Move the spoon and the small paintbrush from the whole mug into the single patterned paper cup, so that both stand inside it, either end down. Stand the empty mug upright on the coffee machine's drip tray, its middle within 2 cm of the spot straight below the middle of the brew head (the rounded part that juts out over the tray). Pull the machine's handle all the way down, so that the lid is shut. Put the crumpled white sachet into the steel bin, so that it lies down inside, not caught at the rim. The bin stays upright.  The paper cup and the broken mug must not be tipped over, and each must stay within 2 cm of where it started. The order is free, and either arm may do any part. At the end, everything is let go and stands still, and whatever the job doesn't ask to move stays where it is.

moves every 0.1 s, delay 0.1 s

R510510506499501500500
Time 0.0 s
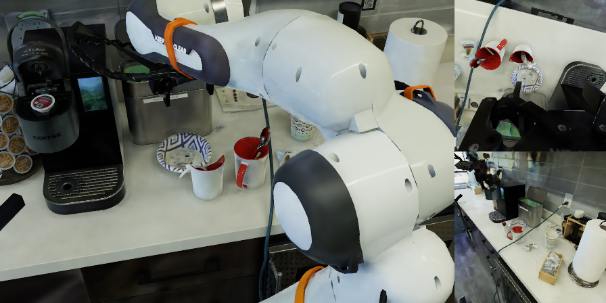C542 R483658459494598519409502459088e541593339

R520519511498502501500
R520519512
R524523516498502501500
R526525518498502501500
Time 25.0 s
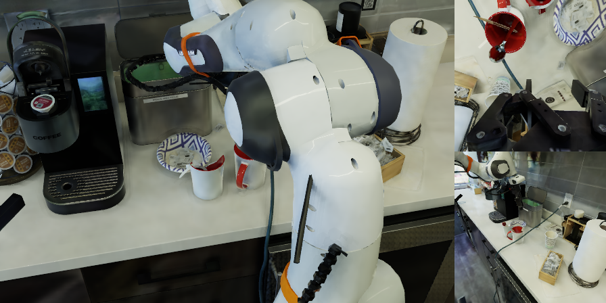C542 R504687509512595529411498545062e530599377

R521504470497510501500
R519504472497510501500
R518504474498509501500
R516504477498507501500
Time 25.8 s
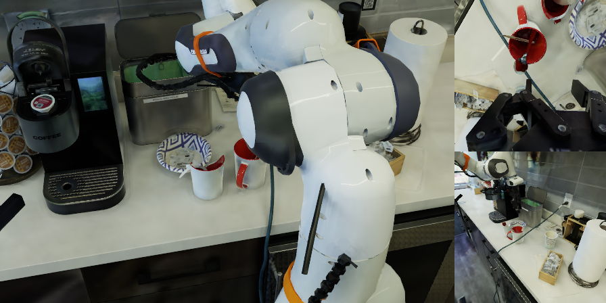C542 R512688500515597521418500557062e534597373

R510503482499505501500
R508503484499504501500
R507502486500504500500
R506503487500504500500
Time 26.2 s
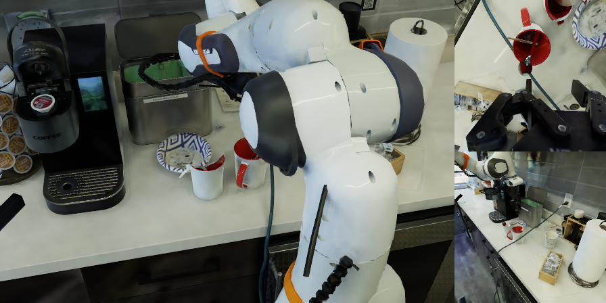C542 R514688498515597520419500559062e534597372

R505502487500503500500
R505502487
R504501489
R503500492
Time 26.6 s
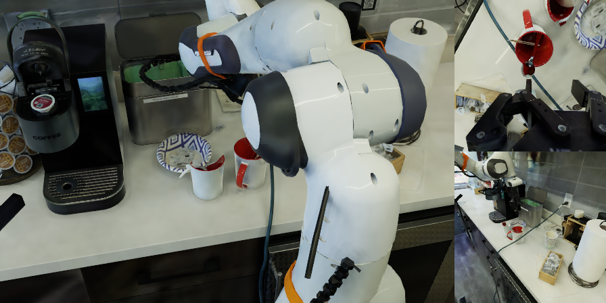C542 R515688497515597519420501560062e535597372

R501500495
hold
R498501501
R498501503
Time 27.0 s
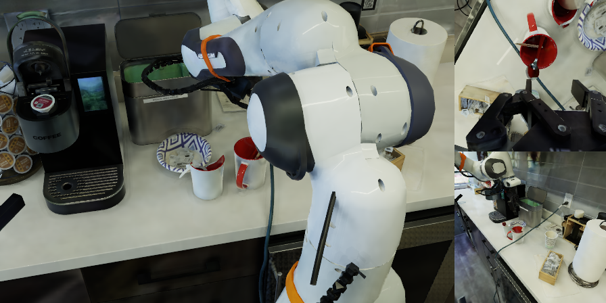C542 R516688494515597519421501561062e536596369

R498501504
R499501504
R500501504
R500501504
R500501504
R500501503
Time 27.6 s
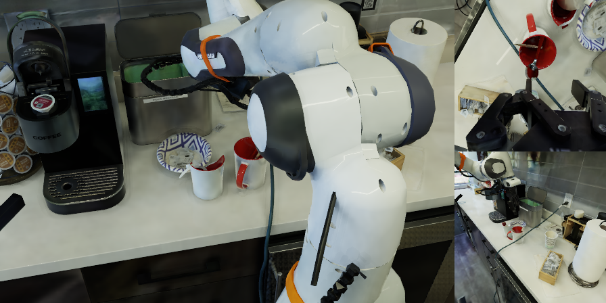C542 R515688494515597519421500561062e536596369

R500501503
R500501502
R500501502
hold
hold
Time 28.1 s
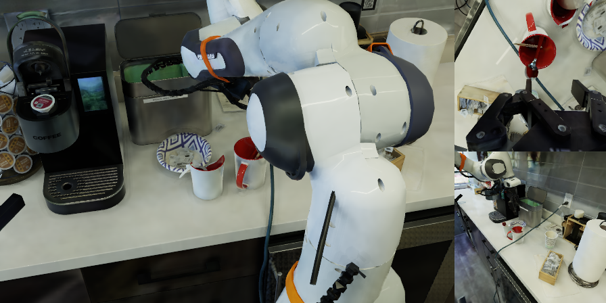C542 R515688495515597519421500561062e536596370

hold
hold
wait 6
R507510501501507499500
R513520504501514499500
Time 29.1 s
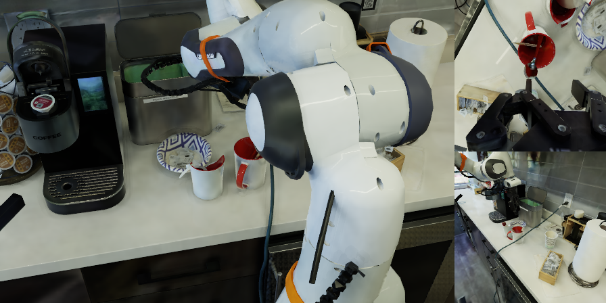C542 R515689495515597519421500561062e536596370

R520530506502520498500
R523536507503523497500
R524540508503524497500
R522540507503522497500
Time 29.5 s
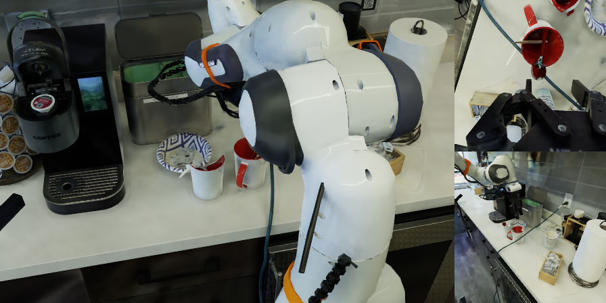C542 R521696497521596517434501575062e534597374

R516531504503516498500
R512527503503511499500
R508523502502507500500
R507521500502505501500
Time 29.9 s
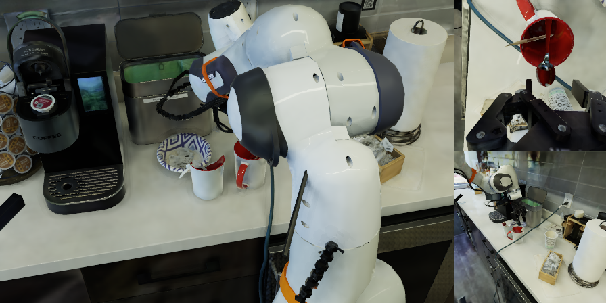C542 R525705499527595515446502584062e531600379

R506516499501504501500
R505515498501503501500
R503513498
R503513497
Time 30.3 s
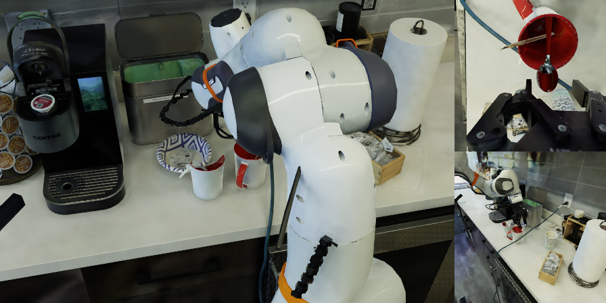C542 R527710500528595515449501586062e529601382

R503513497
R503513497
R503513497
R503512497
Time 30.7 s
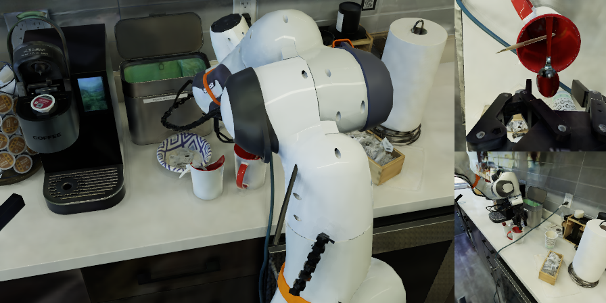C542 R527713500528595515450501586062e529602383

R502509496
R501507496
R501504496
R501503496
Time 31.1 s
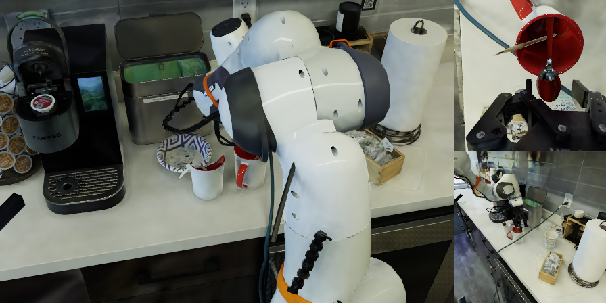C542 R528715500529595515450502586062e528602384

R501503495
R501503495
R501502495501501502460
R500501496500500502460
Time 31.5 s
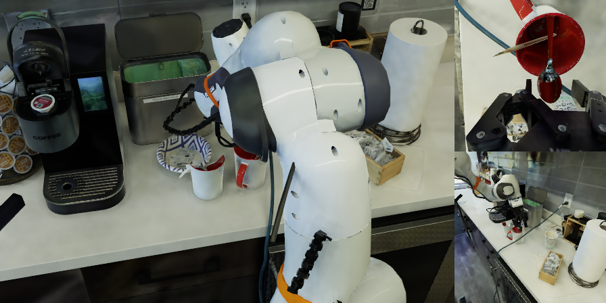C542 R528716500528595515450501587060e528602384

R498499496500500501460
R497498496500500501460
R497497497500500501460
R498497498500500501465
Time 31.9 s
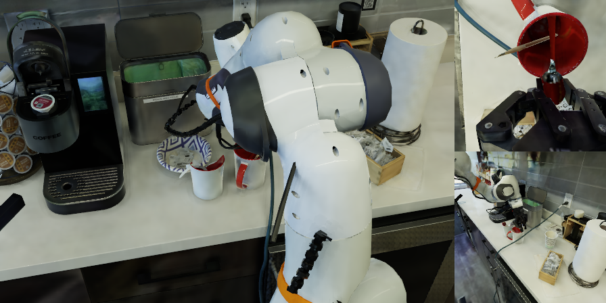C542 R528717500528595515450500587034e529602384

R498498499500500501465
R499499499500500500465
hold
hold
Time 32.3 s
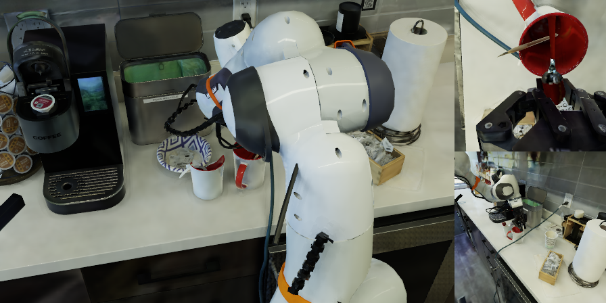C542 R528716499527595516450500587034e529602383

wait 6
R503486502
R507472503
R511455505
R515441506
R519435507
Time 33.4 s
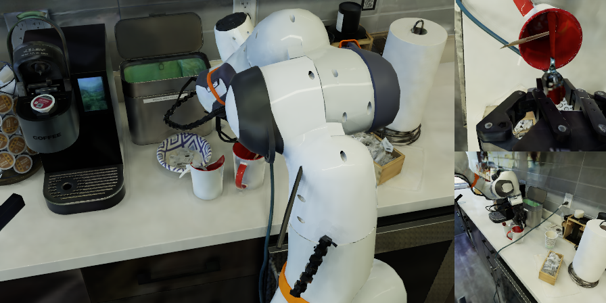C542 R528709500527595516451499587034e531601381

R520434507
R522437510
R523440512
R528457521501498498490
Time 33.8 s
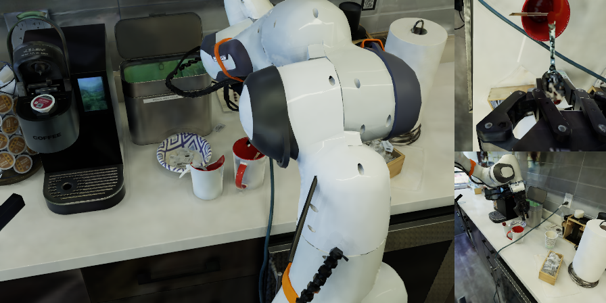C542 R532692501527595517452498588034e534598376

R532473530503498497490
R535487535504499496490
R536495540505499495490
R536500546507498494490
